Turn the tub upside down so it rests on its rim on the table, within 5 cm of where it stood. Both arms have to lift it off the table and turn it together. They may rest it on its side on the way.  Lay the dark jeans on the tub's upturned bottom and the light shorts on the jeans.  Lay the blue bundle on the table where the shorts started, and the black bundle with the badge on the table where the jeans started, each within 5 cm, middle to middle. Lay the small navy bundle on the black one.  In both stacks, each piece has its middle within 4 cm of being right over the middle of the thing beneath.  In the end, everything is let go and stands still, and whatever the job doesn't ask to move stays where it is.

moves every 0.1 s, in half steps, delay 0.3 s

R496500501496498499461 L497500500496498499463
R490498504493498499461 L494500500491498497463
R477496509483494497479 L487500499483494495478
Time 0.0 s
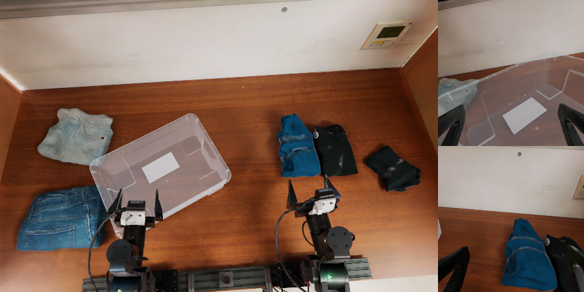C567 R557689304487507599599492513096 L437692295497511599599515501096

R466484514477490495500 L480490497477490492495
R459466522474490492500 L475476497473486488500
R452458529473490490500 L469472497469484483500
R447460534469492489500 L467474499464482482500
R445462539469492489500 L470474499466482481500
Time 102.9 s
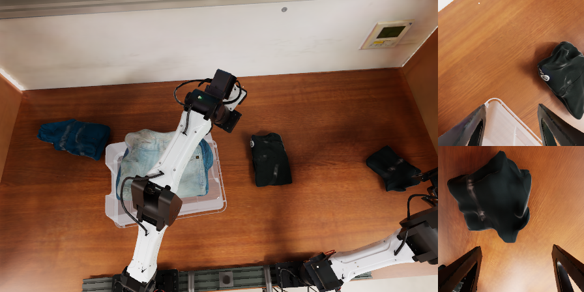C567 R654716303486594532540535415071 L504696353526591532581498441054

R497514503504500507500 L561526475514528525500
R497506503 L559522474514528525500
L556522471514528525500
L556528471514528525500
L555528470516528524500
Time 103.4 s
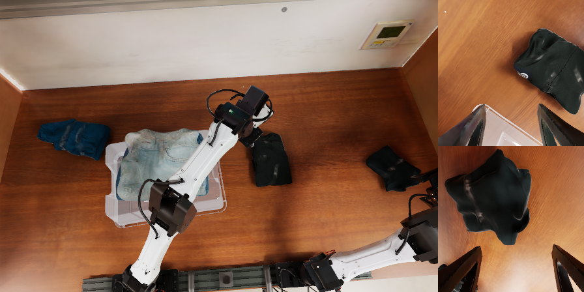C567 R654718303483593533539537416071 L520700342518593532565513425054

L555528467516528524500
L552534464514530525500
L551542463513530527500
L549548461513528527500
L548548460513528527500
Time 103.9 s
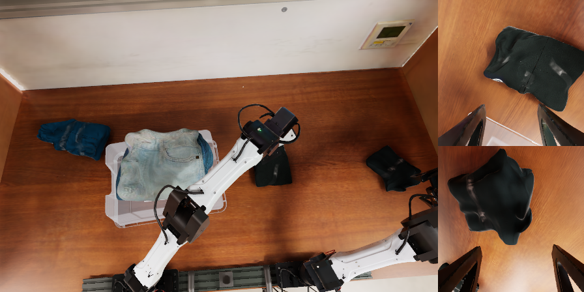C567 R654718303483592534539538416071 L531704332512593534548524416054

L545546460514528525500
L541544461514526525500
L527534479513520518500
L522530486513516515500
L520526491511514514500
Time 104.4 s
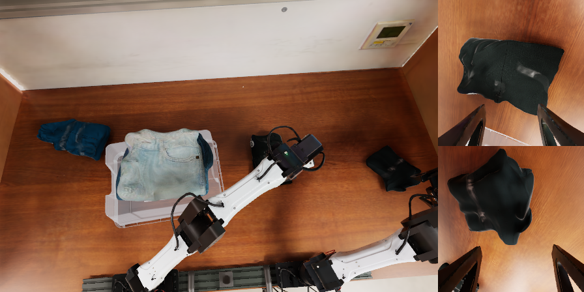C567 R654718303483592534539538416071 L543712319505593537524535409054

L523526491511514511500
L523526491510512510500
L520520494509510508500
L514518500510508507500
L514518503510508507500
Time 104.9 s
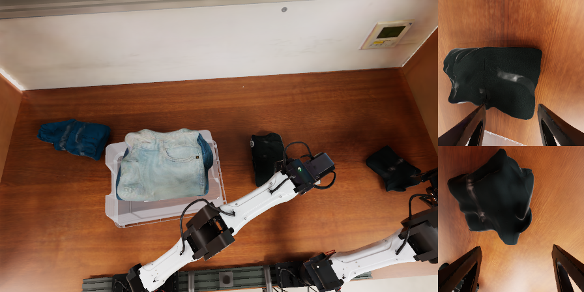C567 R654718303483592534539538416071 L547716312502592539511539409054

L514514503509508506500
L514514503509508506500
L514516503507506504500
L514516503507506504500
L511514506507504504500
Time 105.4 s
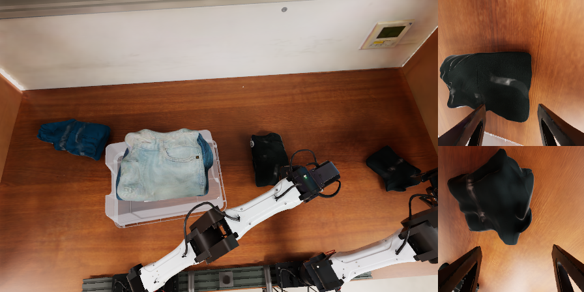C567 R654718303483592534539538416071 L548717310500591541506541409054

L510512510507504501500
L509508511507502501500
L507506513507502501500
L506506514506500500500
L506506511
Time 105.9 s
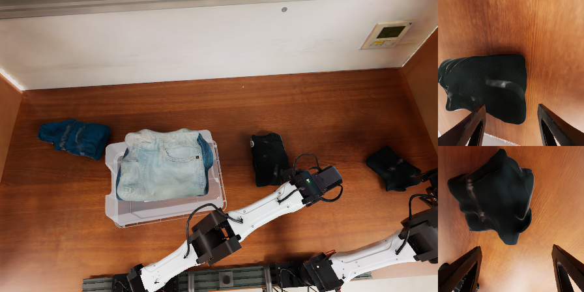C567 R654718303483592534539538416071 L550719308500591542503542409054

L507504510
L506502508
L504500507
L506494506
L504490504
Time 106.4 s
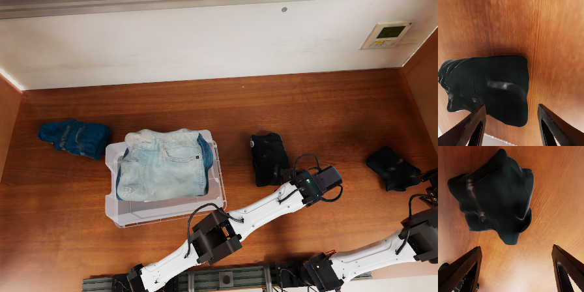C567 R654718303483592534539538416071 L550720309499590543502543410054

L504492504
L503494503
L501496501
hold
hold
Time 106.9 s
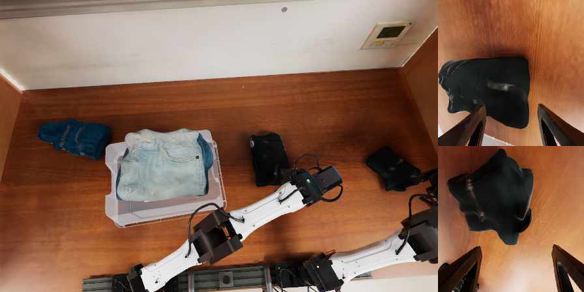C567 R654718303483593534539538416071 L550720310499590544502544410054

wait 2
R499510501 L499508501
R497520503 L500518503
R493544507 L497544506497496500500
R489566511 L493568504494494503500
R479562507497500506500 L484568499492496506500
R475562506497500509500 L483572497492494506500
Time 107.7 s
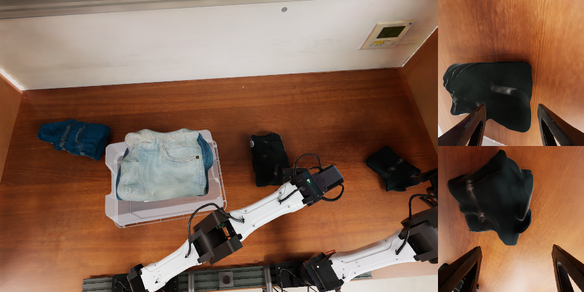C567 R655719304484593534539538416071 L552719311502589545504545411054

R476554510497500506500 L484564502492494503500
R476552513497500506500 L486560503492494503500
R472550512496500507500 L482560502490492504500
R472544514497498506500 L482554499490494504500
R472538514497498506500 L484548499492494503500
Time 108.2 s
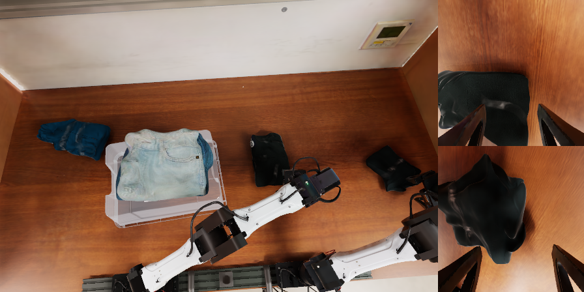C567 R656728304486593535539538416071 L554727312503589546504546411054

R473534513497498506500 L484542499492494503500
R473534513497498506500 L483542500492494503500
R473534513497498506500 L483542500492494503500
R473532510497498506500 L483540500492494503500
R473530510497498506500 L483540497492496503500
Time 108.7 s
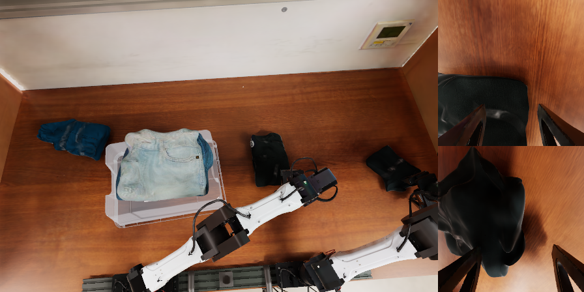C567 R655733305485593535538538416071 L553732313502589545505545411054

R473528510497498506460 L483538497492496503460
R473526510497498506460 L482538496490496504460
R475528503494498506460 L479540487486496506465
R479534493490498504466 L479544485486498506483
R476536496492498506476 L479544485486498506491
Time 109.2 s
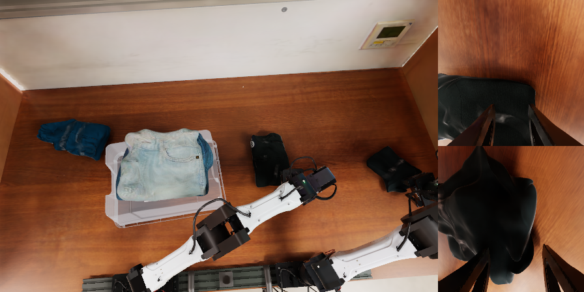C567 R654733308485591538538541417034 L554732315503588548507548412017

R473540496490498507489 L479544485487498507492
R473540496490498507490 L477542486487498507492
R476538496490498507490 L479542487487498507492
R476538496490498507490 L479542487487498507492
R476538496490498507490 L480542486487498507492
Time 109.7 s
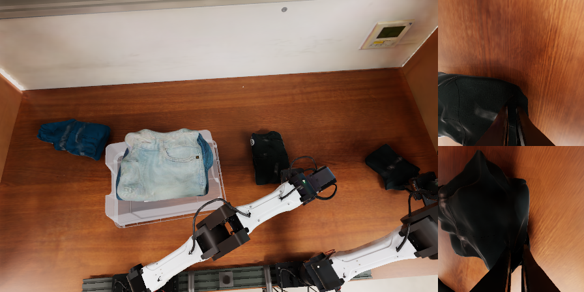C567 R655732308486591538538541417011 L554732315503588548508547412009

R476538496490498507490 L480542486487500507492
R476538496490498507490 L479542487487500507492
R476538496490498507490 L479542487487500507492
R476538496490496507490 L480542486486500509492
R476538496490496507490 L480542486487500507492
R476538496492496506490 L480542486487500507492
R476538496492496506490 L479534487489498506492
R474538495490496507490 L479526487490498504492
R475538497490496507490 L476506490494498500492
R476538496490496507490 L474486492499496496492
R476538496490496507490 L473456496504494490492
R476538496492496506490 L476424502510492484492
R476538496492496506490 L479392510517488477492
R475538497490496507490 L485362519524486470492
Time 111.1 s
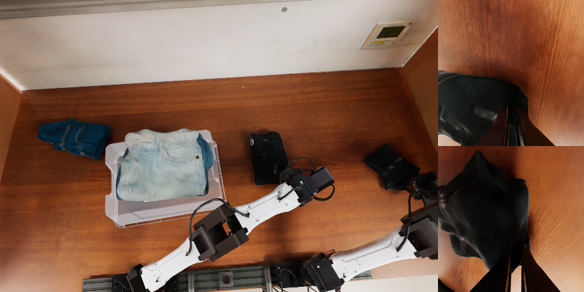C567 R655732308486591538537541417011 L553732314505587548509548413009

R475538497490496507490 L488338530531480466492
R476538496490496507490 L490358530528482471492
R476538496492496506490 L486358534532480473492
R476538496492496506490 L475360540535474473492
R475538497490496507490 L467346548541468470492
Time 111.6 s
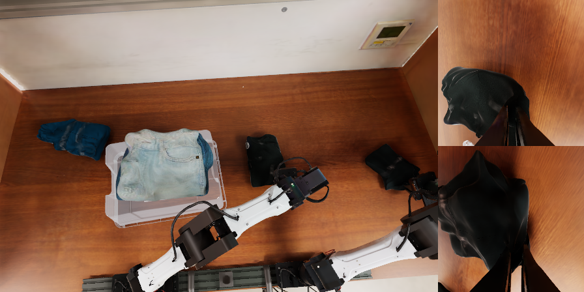C567 R655732308486591538537541417011 L549722314510584553517551416009

R475538497490496507490 L469362543535472473492
R476538496492496506490 L464350548537468474492
R476538496492496506490 L457344553538464476492
R475538497490496507490 L465362544532468478492
R473538496490496507490 L464348548537468477492
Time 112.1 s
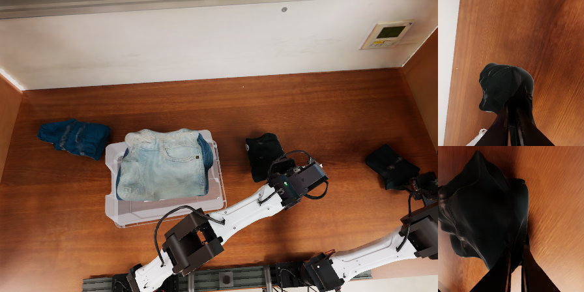C567 R655732308486591538537541417011 L546708320513573567532560427009

R476538496492496506490 L473360536529476478492
R476538496492496506490 L469346540534472477492
R473538496490496507490 L475358531529478478492
R475538497490496507490 L475356531529478478492
R476538496492496506490 L472362529530478481492
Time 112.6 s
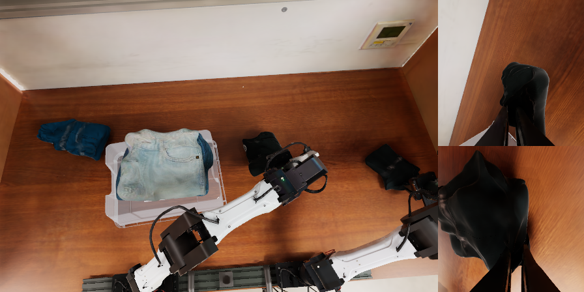C567 R655732308486591538537541417011 L542700327506566575543566439009

R476538496492496506490 L476370524527480481492
R473538496490496507490 L479384519524484481492
R473538496490496507490 L483400511520488483492
R475538497492496506490 L485406510518490484492
R476538496492496506490 L486406509518490484492
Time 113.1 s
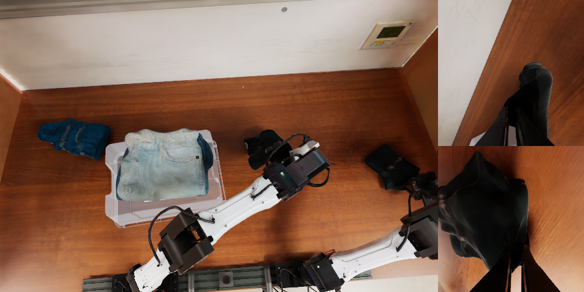C567 R655732308486591538537541417011 L539691331501560580549570448009

R473538496490496507490 L486406509518490484492
R473538496490496507490 L487412507515492484492
R475538497492496506490 L489428503513494487492
R475538497492496506490 L493456501507496493492
R474538495492496506490 L497488500
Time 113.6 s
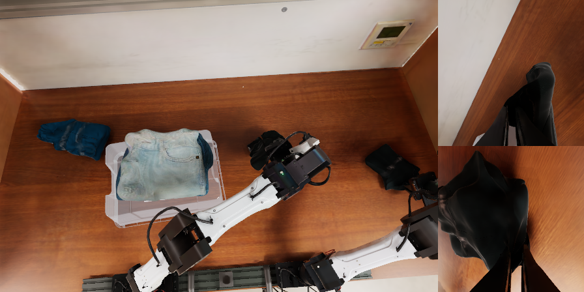C567 R655732308486591538537541417011 L539686332500556583552570452009

R473538496492496506490 L500512500
R473538496490496507490 L501520499
R473538496490496507490 L503518500
R475536497492496506490 L503518500
R475536497492496506490 L503518500
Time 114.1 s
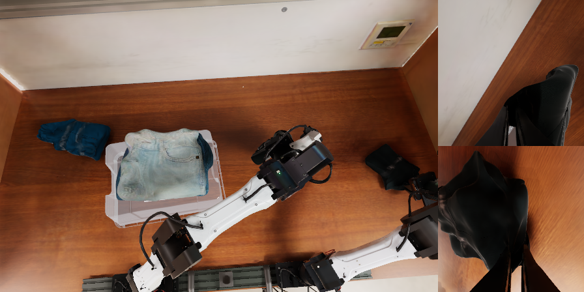C567 R655732308486591538537541417011 L537677333501552586558570457009

R473536496492496506490 L503516500
R473536496490496507490 L503516500
R473538496490496507490 L503516500
R476536496492496506490 L503516500
R476536496492496506490 L503516500
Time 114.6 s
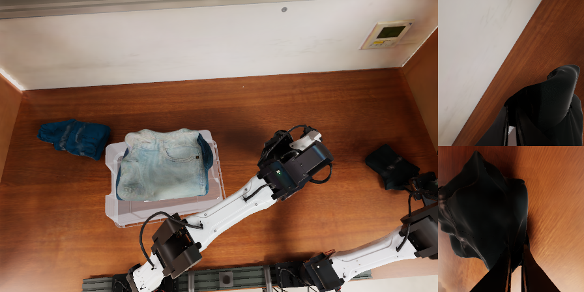C567 R655732308486591538537541417011 L537677333501552586558570457009

R475536497492496506490 L503514500
R473536496492496506490 L503514500
R473536496492496506490 L501508499
R473536496492494506490
R473536496490494507490
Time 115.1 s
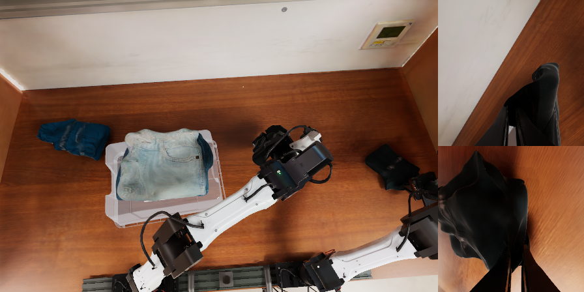C567 R655732308486591538537541416011 L537678333501552585557570457009

R473536496492496506490
R475536497492494506490
R473536496490494507490
R476536496492496506490 L497498503
R476536496492496506490 L492492506501500501492
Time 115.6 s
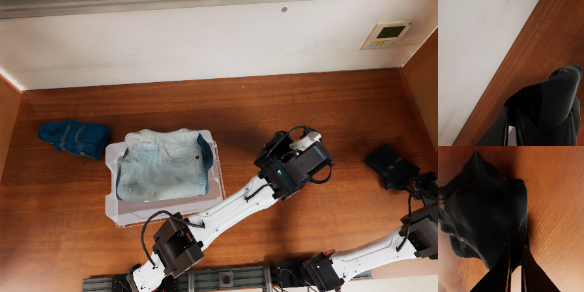C567 R655732308486591538537541416011 L537678333501552585557570457009

R473536496492494506490 L476478519504496501492
R473536496492494506490 L462464530506492503492
R473532496492494506490 L449446540509490503492
R472526497492496506490 L441428546511488503492
R470524496492496506490 L448416542516490501492
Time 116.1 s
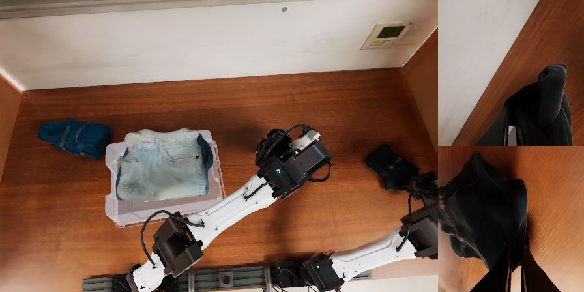C567 R655732308486591538537541416011 L535679334499553585557570457009

R467514496492496506490 L444404540517488500492
R465504496492496506490 L438398537518488501492
R462496496492496506490 L431386539520486500492
R463496498490496504490 L445400527518490498492
R455488498493496504490 L441394523520488500492
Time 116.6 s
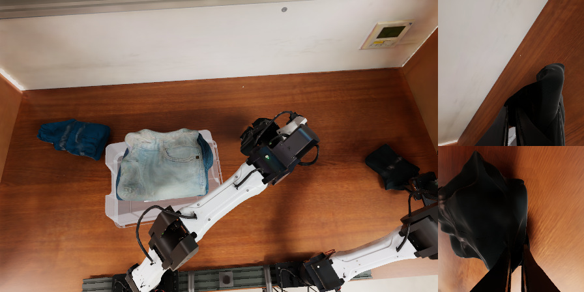C567 R655732308486591538537541416011 L527675342492551585557573462009

R446482498493498504490 L435390520520488500492
R441476498493500504490 L422374525521486498492
R452476500 L432384518520488497492
R449476503499502501490 L428380513521486498492
R441474503500504500490 L427380509521486498492
